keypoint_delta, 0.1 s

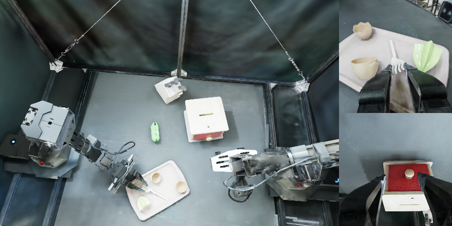R 216 813 206, -3 94 35, -99 2 -15, 45. L -83 908 105, 82 32 -48, -51 1 -86, 17. Camera 940, 2 91 42, 100 -2 0

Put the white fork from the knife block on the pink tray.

R500500500504500501495500500 L494505504504502506499503499
